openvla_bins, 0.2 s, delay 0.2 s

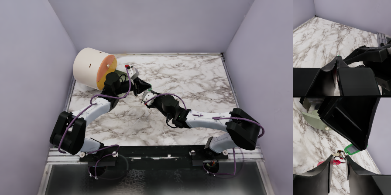R 21 -20 884, -64 -55 53, 51 -83 -25, 29. L 9 -65 844, 95 -28 16, 32 74 -59, 2. Camera 954, 0 -50 -87

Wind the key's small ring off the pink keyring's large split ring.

128 127 127 129 128 128 128 127 128 129 127 128 129 0
